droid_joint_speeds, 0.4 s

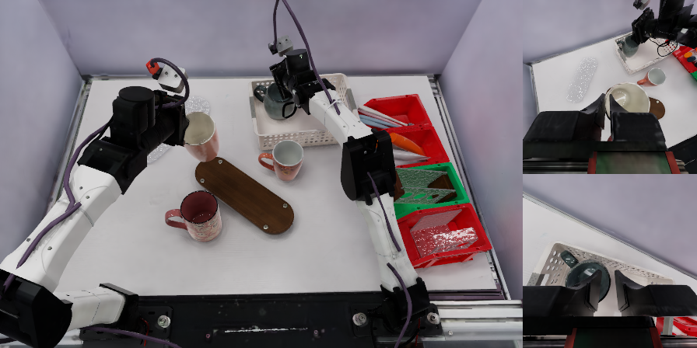R joints 21 148 133 -17 7 -11, 648 -87 96, 83 19 -53, 35 -91 23, 26. L joints -21 72 68 -20 0 0, 369 166 276, 85 -32 -42, -35 -94 0, 9. Camera -173 2 946, 52 -1 -86, -1 -100 0

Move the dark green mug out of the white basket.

[0.00, 0.00, 0.00, 0.00, 0.00, 0.00, 0.72, 0.00, 0.00, 0.00, 0.00, 0.00, 0.00, 1.00]
